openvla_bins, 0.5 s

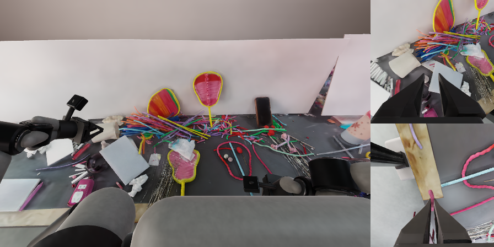R 268 259 469, -11 68 73, 21 -70 68, 6. L -332 20 526, 32 2 95, 91 29 -31, 30. Base. Camera 592, 0 -70 -71

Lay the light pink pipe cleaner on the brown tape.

81 141 134 129 105 103 3 128 128 128 128 128 128 85 128 128 128
